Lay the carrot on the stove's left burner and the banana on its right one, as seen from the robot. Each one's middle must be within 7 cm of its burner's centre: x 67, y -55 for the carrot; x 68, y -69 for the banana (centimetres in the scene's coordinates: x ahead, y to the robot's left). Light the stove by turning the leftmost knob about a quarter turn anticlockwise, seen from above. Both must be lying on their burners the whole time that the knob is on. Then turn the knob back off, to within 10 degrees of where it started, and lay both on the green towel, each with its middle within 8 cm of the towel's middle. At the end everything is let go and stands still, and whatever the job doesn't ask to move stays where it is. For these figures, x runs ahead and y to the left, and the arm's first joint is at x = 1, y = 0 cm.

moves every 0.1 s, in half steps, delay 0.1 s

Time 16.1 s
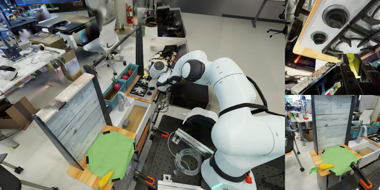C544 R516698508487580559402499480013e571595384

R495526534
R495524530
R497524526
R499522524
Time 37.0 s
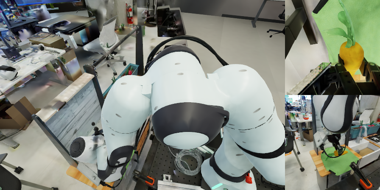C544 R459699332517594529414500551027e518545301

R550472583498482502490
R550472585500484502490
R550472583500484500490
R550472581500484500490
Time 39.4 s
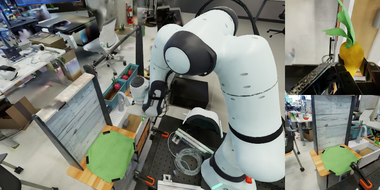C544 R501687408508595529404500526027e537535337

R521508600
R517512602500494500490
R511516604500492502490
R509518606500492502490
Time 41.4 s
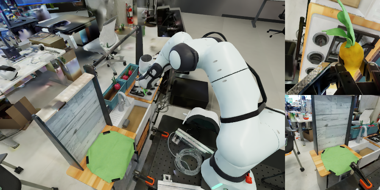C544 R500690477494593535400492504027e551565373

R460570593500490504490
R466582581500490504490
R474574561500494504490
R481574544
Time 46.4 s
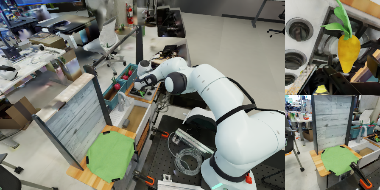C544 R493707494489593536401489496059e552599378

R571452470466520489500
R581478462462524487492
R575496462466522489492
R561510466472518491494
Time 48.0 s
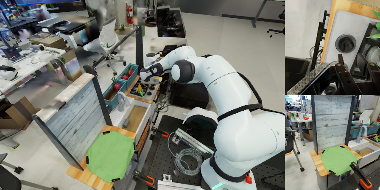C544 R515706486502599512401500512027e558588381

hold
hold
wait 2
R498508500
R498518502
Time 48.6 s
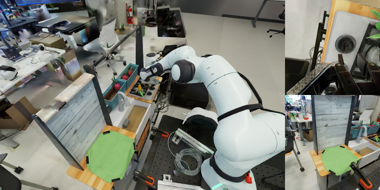C544 R515706485501599512401500513027e558588381

R500530502
R500542502
R498540504
R498540508
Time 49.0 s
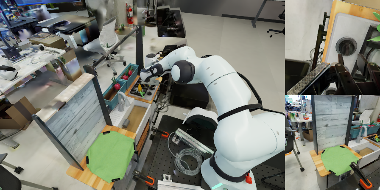C544 R515708484501599511401500513027e558589381

R496536514
R494532516
R494532516
R494532516
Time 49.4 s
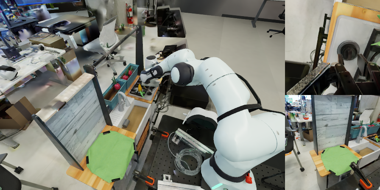C544 R516711484501599510401500514027e558592381

R492530514
R492528514
R492526512
R492524512
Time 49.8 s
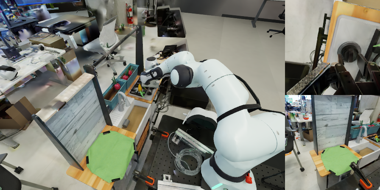C544 R516714484501599511401500514027e558595381

R494522512
R494518512
R494516510
R494514510
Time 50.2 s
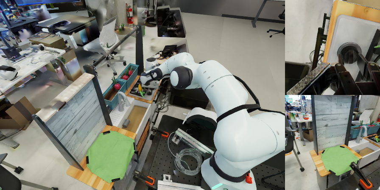C544 R515715484501599511401500514027e558596381

R494512510
R494510510
R496504510
R498496512
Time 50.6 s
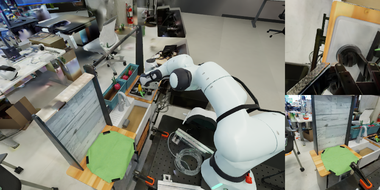C544 R515717484501599511401499514027e558599380

R502492510
R504492506
R504496502
hold
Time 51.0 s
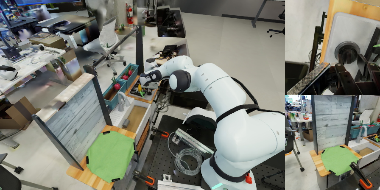C544 R514717486501599512401499514027e557600380

R502500496
hold
hold
hold
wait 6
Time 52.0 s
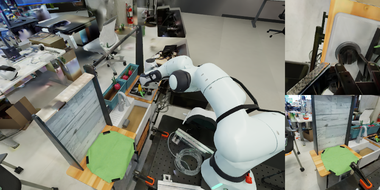C544 R515717486501599512401500514027e557600380

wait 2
R500496500500498500472
R502496500500498500472
R502498500500500500475
R502500500500500500485
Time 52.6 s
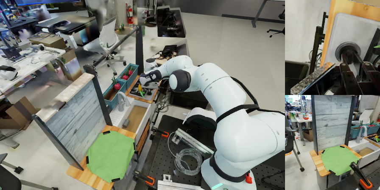C544 R515717486502599512401500513012e557600380

R502500502500500500491
R502500502500500500491
R502500502500500500491
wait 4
R502500502500492500491
R502500500500482500491
R502500502500468500491
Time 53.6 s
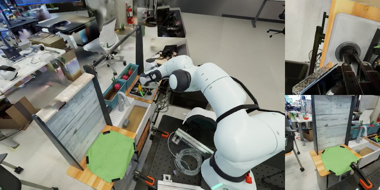C544 R515717486501599512401500511009e557600380

R502500502500458502491
R502500502500450502491
R502500500502448502491
R500500500502446500491
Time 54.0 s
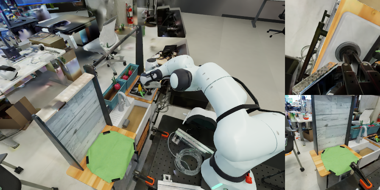C544 R515717486499599511400500491009e559600381

R500500500502444500491
R500500500502444500491
R500500500502444500491
R500500500502444500491
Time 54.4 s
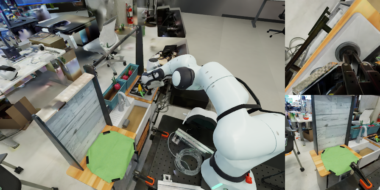C544 R515717486495599510407499464009e561599382

R500500500502444500491
R500500500502444498491
R500500500502446498491
R500500500500446498491
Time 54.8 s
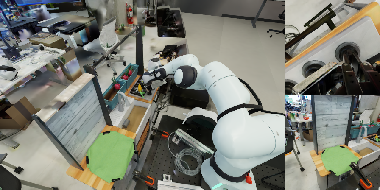C544 R515717486492599509420499440009e563599382

R500500500500444498491
R500500500498444498491
R500500500498446498491
R500500500498446498491
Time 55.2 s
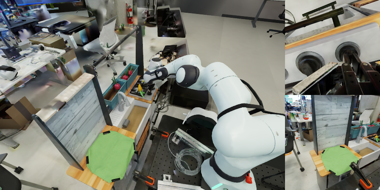C544 R515717486489599508440500420009e565600383

R500500500498446498491
R500500500498446496491
R500500500496448496491
R500500500496456496491
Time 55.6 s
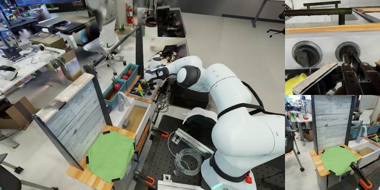C544 R515717486487599505465501406009e566602383

R500500498496462498491
R498500498496474498491
R498500498496480498491
R498500498496490498491
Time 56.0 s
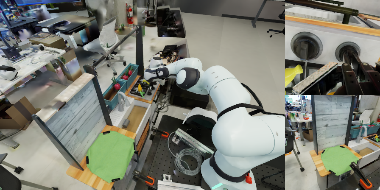C544 R515717486487599503483501401009e566605382

R498500498496494498491
hold
hold
hold
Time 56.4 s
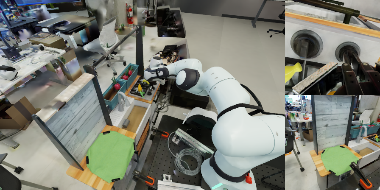C544 R515717486487599502487500401009e566607382

hold
hold
hold
hold
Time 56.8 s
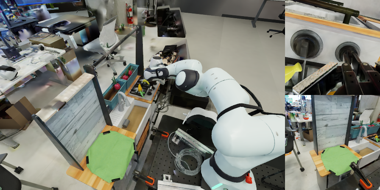C544 R515717486487599501487499401009e565608382

hold
hold
hold
hold
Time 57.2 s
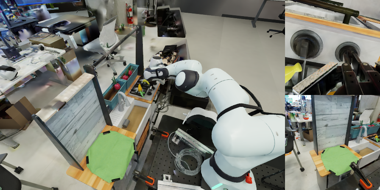C544 R515717486487599501487499401009e565609381

R498500498500510498491
R498500498500520498491
R498500498500534498491
R498500498500546498491
R498502498502554498491
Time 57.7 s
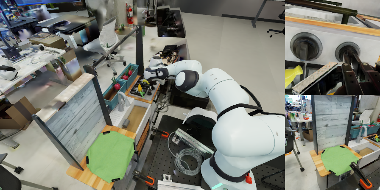C544 R515717486487599501479498402009e565608381

R498502498504556498491
R498502498504558498491
R498502498504558500491
R498500500504560500491
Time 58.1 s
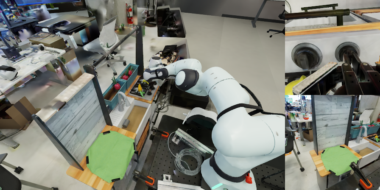C544 R515717486490599503455498411009e565606382

R498500500506560502491
R500500500506560502491
R500500500506560502491
R500500500506560502491
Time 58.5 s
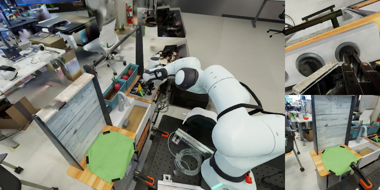C544 R515717486492600505433499426009e564604382

R500502500506562502491
R500502500506562502491
R500500500506562502491
R500500500506560504491
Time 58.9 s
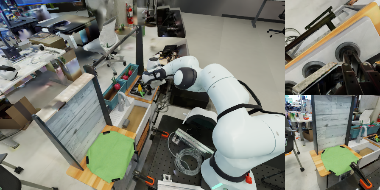C544 R515717486495600508415500447009e563602382

R500502500506560504491
R500500500506560504491e476476495
R500500500506562504491e474478493
R500498502506560502491
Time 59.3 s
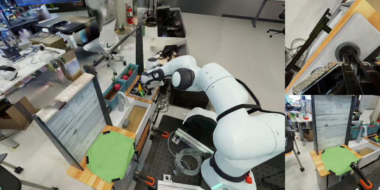C544 R515716486498600509404500471009e560601381

R500498502506560502491
R500496502504552502491
R502496502504546504491
R502494502504536504491
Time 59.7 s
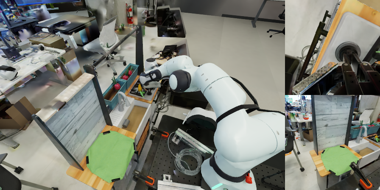C544 R515716486501599510400501496009e557600380

R502494502504528504491
R502494502504520504491
R502494502502516504491
R502494502502512502491
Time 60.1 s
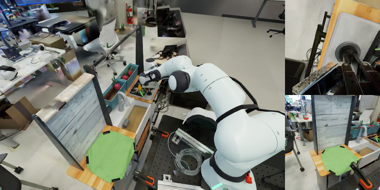C544 R514716486502599511400501506009e557600380

R502494502502510502491
R502494502502510502491
R502494502502508502491
R502494502
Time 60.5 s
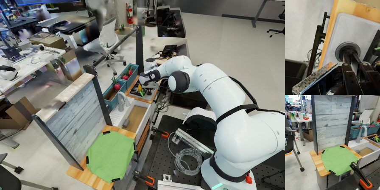C544 R514716486502599511400501509009e556600380

R502494502
R502494502
R502494502
R502494502
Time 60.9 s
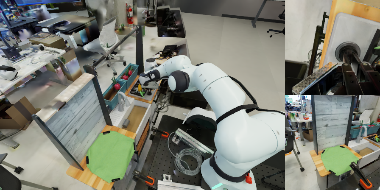C544 R514716486501599511401500511009e556600380

R502494502
R502494502
R502494502
R502494502
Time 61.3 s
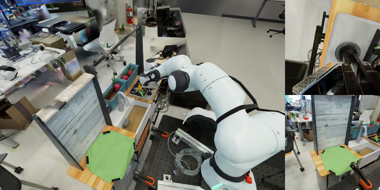C544 R514716486501599512401500511009e556599380

R502494502500498500517
R502494502500498500517
R502492502500498500517
R504500498500500500508
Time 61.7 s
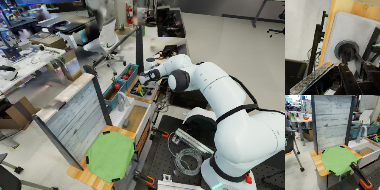C544 R514714486501599512401499511021e556598380

R506508492
R506510492
R506496496
R504482500
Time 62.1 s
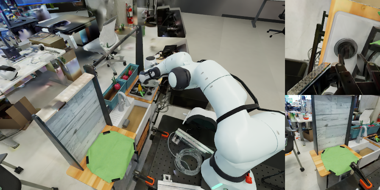C544 R514712486501599512401500511026e556595380

R502464502
R500450502502498502500
R486448504510496504510
R472450507516492506510
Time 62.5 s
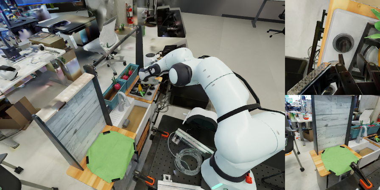C544 R513705487501599513401499510026e556589380

R452466511524488509520
R438482514530484511512
R436500516530484509519
R442512517526486507510
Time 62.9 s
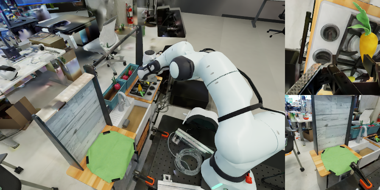C544 R506697488494597523400493505047e555581379

R452518519522488503508
R471518521518492502500
R479520525514494500500
R481526527512496500500
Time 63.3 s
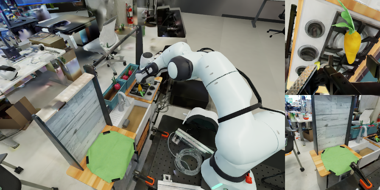C544 R499696489490595530401490500056e553580378

R481528527512496500500
R479530531512496500500
R477530533512498500500
R475532535512498500500
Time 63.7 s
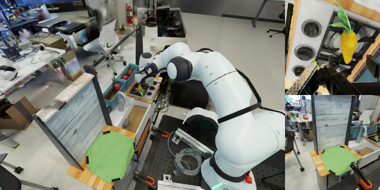C544 R497695489489595530401489498056e552581377

R475532537512498500500
R481532535510498500500
R487532530510498500500
R493530528508500500500
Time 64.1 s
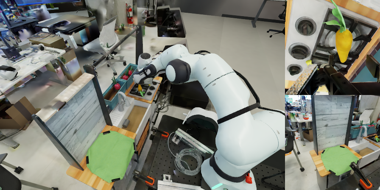C544 R494696490489594532401489498056e551583377

R497528526508500498500
R497526524508500498500
R497526524508500498500
R497524522508500500500
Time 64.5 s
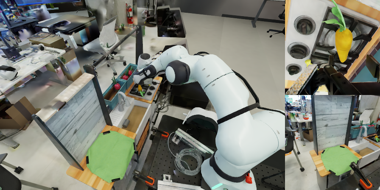C544 R494697491489594533401489497056e551585378

R495516520506500500500
R493504520506500502500
R493492520506500502500
R494486516
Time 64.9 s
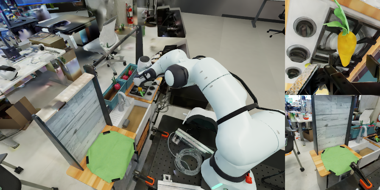C544 R494701492490594534401490497056e550590378

R496488508
R500494502
hold
R502502496
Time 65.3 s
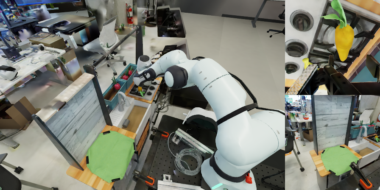C544 R493699494489593536401489497056e550591378

R502502496
R502502496
R502502496
R502500496
R502500496
R502500496
R502500496
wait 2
R502496498
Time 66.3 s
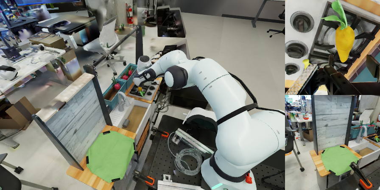C544 R493700493489593536401489497056e550591378

R502496498
R502496498
R500508498500498500500
R500520498500496500500
R500534498
R498546500500492500500
R496540502500492500500
R494540508502492502500
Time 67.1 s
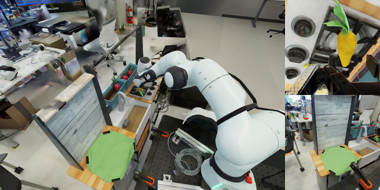C544 R494703492489593534401490497056e550592378

R492536512502492502500
R490532514502492502500
R490530514502492502500
R490530514502492502500
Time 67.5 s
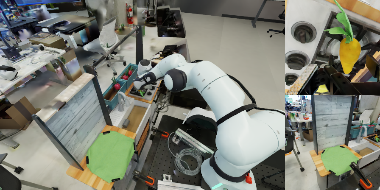C544 R494708491490593534401490496056e550595378

R490528514502492502500
R490526514502492502500
R490526512502494502500
R490524512502494502500
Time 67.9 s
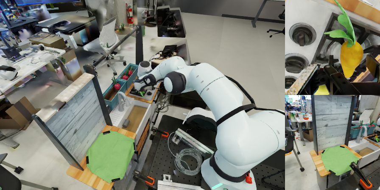C544 R494710492489593535401490495056e550599378

R490520510502494502500
R490516510502494502500
R490512510500494502500
R490510510500494502500
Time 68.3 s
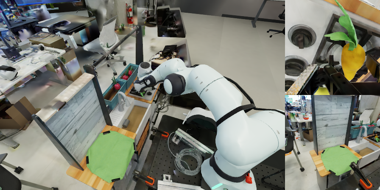C544 R494712492489593535401490495056e550601377

R490508508500494502500
R492510508500494502500
R496506508
R498498512
